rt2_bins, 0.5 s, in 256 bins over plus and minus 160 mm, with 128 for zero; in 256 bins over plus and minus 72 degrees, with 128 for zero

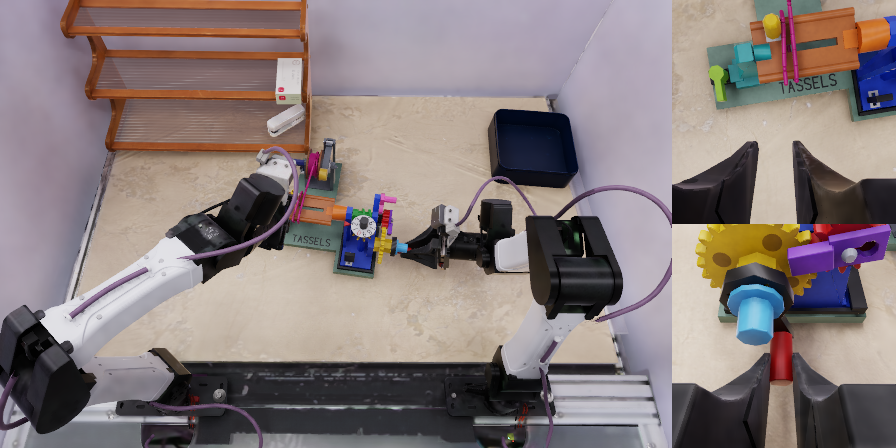R 292 -148 46, 16 97 -19, 99 -16 3, 15. L 279 116 176, 70 -22 -68, -31 -95 -1, 27. Camera -154 12 966, 48 -1 -88, 0 -100 1

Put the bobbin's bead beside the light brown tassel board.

0 118 129 129 128 128 128 255 128 128 128 128 128 128 178
